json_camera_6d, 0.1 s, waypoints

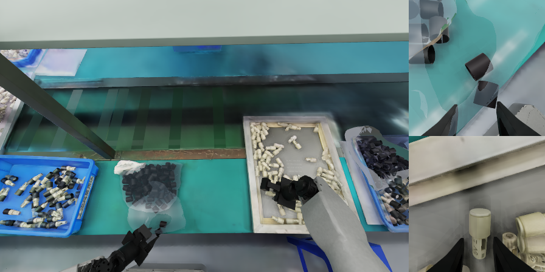R 291 243 752, -18 38 91, 32 -85 42, 29. L -197 375 698, 47 -8 88, 73 60 -33, 39. Camera 806, -2 -45 -89
{"right": {"position": [0.291, 0.243, 0.752], "rotation": [-0.931, -0.363, -0.028, 0.318, -0.849, 0.421], "gripper": 0.029}, "left": {"position": [-0.197, 0.375, 0.698], "rotation": [0.507, -0.794, -0.336, 0.725, 0.603, -0.332], "gripper": 0.039}}

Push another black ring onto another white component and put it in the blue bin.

{"right": {"position": [0.293, 0.243, 0.751], "rotation": [-0.931, -0.363, -0.033, 0.315, -0.848, 0.427], "gripper": 0.030}, "left": {"position": [-0.199, 0.371, 0.702], "rotation": [0.508, -0.792, -0.340, 0.731, 0.605, -0.316], "gripper": 0.039}}
